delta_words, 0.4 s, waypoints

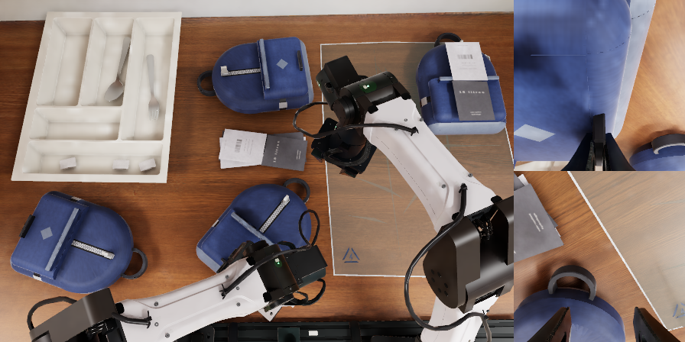R 135 771 279, -8 100 -4, 86 5 -51, 41. L -61 810 87, -33 90 27, -63 0 -78, 6. Camera 896, -2 95 32, 100 2 0

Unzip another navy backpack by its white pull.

R left 70 down 1 near 45 tipnear 6 cw 7 tipleft 2 close 6 L right 0 tipaway 0 close 6
